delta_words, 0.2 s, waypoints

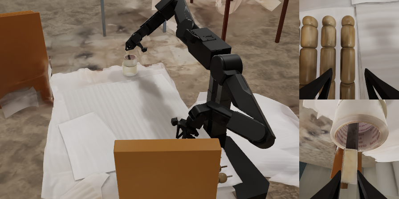R -149 1057 2165, -53 79 32, -40 10 -91, 27. L 146 1104 1267, -48 87 -12, -26 -1 97, 57. Camera 1239, 0 56 83, 100 0 0

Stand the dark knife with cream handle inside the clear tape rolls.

R left 1 down 18 near 7 tipnear 1 tipright 2 close 27 L open 1
